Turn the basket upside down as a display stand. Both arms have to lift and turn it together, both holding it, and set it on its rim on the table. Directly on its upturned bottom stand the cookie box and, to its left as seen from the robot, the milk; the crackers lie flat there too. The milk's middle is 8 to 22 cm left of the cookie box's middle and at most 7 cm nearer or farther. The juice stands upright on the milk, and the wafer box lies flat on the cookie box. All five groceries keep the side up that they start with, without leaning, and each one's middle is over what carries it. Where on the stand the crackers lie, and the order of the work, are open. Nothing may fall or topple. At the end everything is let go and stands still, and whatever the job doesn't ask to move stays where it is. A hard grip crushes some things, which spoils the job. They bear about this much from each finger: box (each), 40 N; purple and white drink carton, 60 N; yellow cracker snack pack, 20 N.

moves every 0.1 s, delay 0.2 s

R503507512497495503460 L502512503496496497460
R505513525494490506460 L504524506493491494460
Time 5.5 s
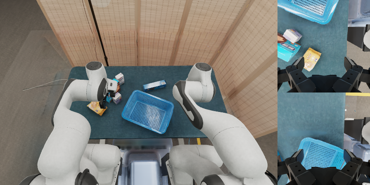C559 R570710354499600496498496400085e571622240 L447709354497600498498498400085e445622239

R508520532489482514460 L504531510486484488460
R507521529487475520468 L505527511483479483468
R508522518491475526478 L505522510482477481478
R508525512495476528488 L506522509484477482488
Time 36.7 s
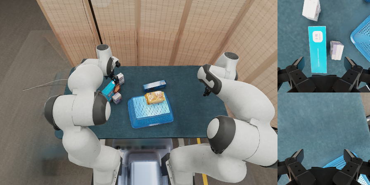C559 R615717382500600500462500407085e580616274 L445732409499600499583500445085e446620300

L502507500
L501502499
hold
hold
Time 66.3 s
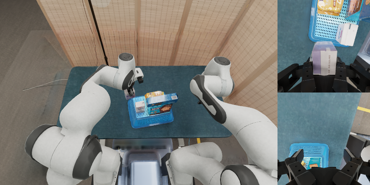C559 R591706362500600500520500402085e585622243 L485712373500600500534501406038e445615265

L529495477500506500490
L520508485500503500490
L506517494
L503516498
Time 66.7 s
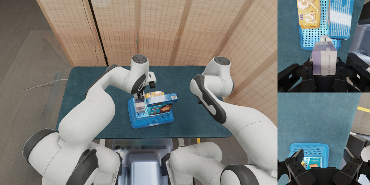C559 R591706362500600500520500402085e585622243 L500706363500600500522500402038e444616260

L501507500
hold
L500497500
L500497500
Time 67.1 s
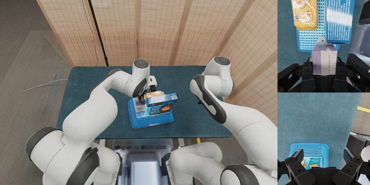C559 R591706362500600500520500402085e585622243 L501712362500600499521499402038e445616261

hold
hold
hold
hold
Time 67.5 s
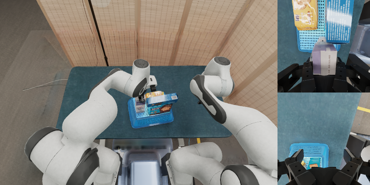C559 R591706362500600500520500402085e585622243 L501712362500600500522500402038e445616261

L499504500
L499509500
L499514500
L500514501
L501510501
L501507501
L500504501500500500525
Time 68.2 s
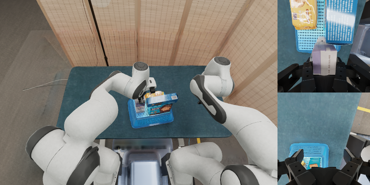C559 R591706362500600500520500402085e585622243 L501716361500600499522500402038e445616262

L500503501500500500525
L500501501501500500525
L500501501501500500517
L500502500500500500508
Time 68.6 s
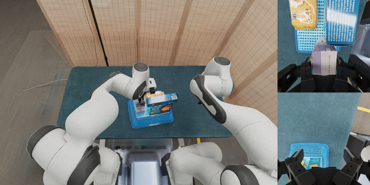C559 R591706362500600500520500402085e585622243 L501717361500600500522500402049e446616263

hold
hold
hold
hold
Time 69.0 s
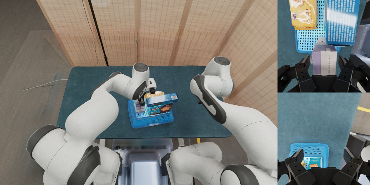C559 R591706362500600500520500402085e585622243 L501717361500600500522500402062e446616262

L500480500
L500460500
L486446500500500500524
L473451500499500500524
L448474503499500500520
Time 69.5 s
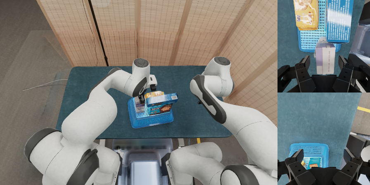C559 R591706362500600500520500402085e585622243 L501707362500600500522500402063e444616259

L435490504500500500511
L437512503
L449522501
L475523501
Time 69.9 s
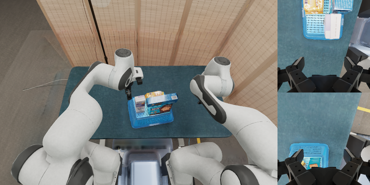C559 R591706362500600500520500402085e585622243 L479697363500600500522500403085e441618251

L490516501
L500506500
hold
hold
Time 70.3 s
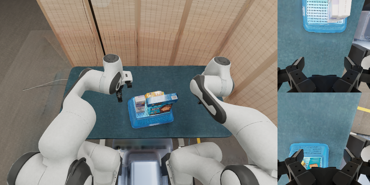C559 R591706362500600500520500402085e585622243 L468705363500600500522500402085e439619248

hold
hold
hold
hold
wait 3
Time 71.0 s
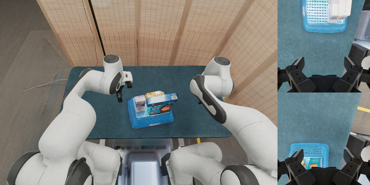C559 R591706362500600500520500402085e585622243 L468705363500600500522500402085e439619248

hold
hold
hold
hold
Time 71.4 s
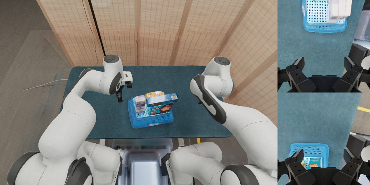C559 R591706362500600500520500402085e585622243 L468705363500600500522500402085e439619248

hold
hold
hold
hold
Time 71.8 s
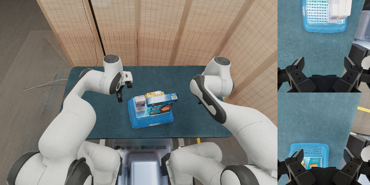C559 R591706362500600500520500402085e585622243 L468705363500600500522500402085e439619248

done
